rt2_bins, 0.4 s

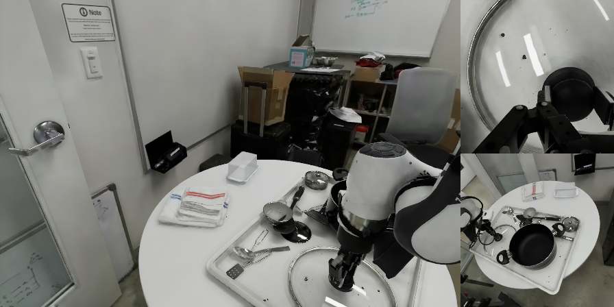R 488 131 58, -1 -1 -100, 19 98 -1, 46. Camera 408 611 593, 62 -64 -46, -72 -70 1

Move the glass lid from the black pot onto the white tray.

0 129 128 128 128 128 128 235
